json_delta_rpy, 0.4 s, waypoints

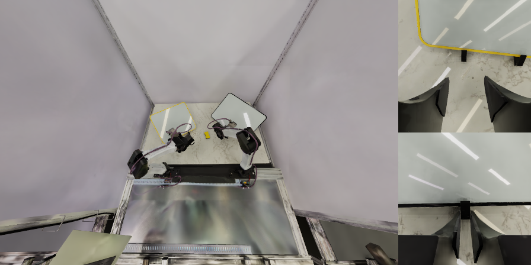R 355 -238 30, 52 -66 -54, -76 -65 6, 13. L 236 226 119, 68 49 -55, 62 -79 6, 55. Camera -165 16 949, 50 2 -86, 1 -100 -2

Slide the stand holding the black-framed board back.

{"right": {"position": {"x": -32.9, "y": 8.9, "z": 8.6}, "rotation": {"roll": 1.4, "pitch": -1.3, "yaw": 8.8}, "grip": 0.00}, "left": {"position": {"x": -0.1, "y": 0.2, "z": -0.2}, "rotation": {"roll": 0.1, "pitch": 0.0, "yaw": 0.0}, "grip": 0.64}}
